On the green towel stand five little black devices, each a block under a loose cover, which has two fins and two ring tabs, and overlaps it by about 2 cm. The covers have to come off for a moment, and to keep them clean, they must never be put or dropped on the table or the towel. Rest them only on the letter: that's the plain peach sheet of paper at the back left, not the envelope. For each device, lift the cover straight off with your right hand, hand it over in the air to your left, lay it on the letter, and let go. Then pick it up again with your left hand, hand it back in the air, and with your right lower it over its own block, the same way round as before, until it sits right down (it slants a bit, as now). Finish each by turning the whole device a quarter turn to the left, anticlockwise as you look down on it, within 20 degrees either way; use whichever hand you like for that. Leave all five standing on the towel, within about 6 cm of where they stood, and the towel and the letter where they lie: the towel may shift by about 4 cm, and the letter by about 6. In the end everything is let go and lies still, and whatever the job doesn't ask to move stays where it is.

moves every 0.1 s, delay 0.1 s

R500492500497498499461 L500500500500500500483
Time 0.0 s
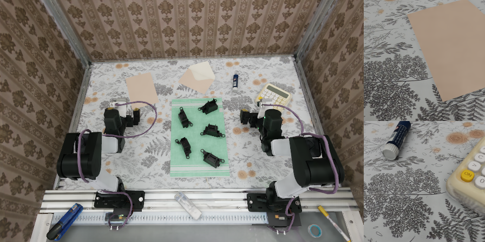C561 R575719382493544589600507504096 L425718387497541591599511498095

R501485500493497498461 L500500500500500500483
R500472501488493497480 L500500500500500500491
R499460505486490496500
R499464502481489494500
R497478493475487494500
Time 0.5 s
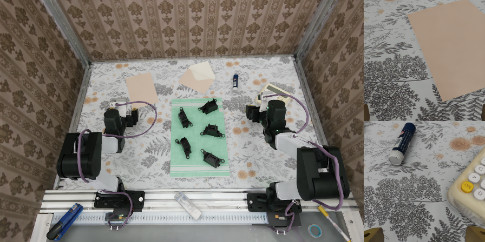C561 R575710384490552585600506508057 L425718387497541591599511498079

R486494488471486493500
R478501487470486493500
R466507491472486494500
R458513493472486494500
R465512492477490495500
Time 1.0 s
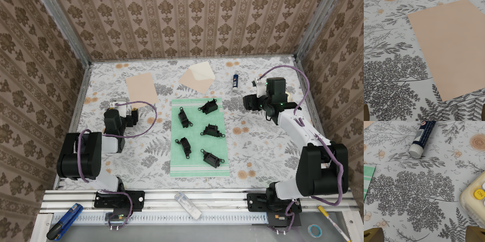C561 R567703386483573566598503522057 L425718387497541591599511498079

R468508495480492494500
R468504497482494494500
R464502502483494494500
R461502502482494494500
R463503501481495494500
